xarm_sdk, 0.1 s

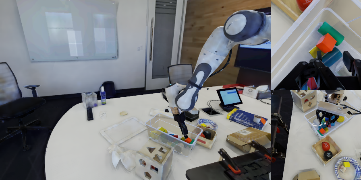R 475 80 78, -21 -29 -93, -94 32 11, 46. Camera -151 621 662, 89 -29 -35, -30 -95 1
arm.set_servo_cartesian([474.8, 79.5, 78.4, 173.2, -19.7, -106.7])
arm.set_gripper_position(441)

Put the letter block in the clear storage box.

arm.set_servo_cartesian([474.8, 76.5, 124.8, 175.4, -15.5, -107.4])
arm.set_gripper_position(439)
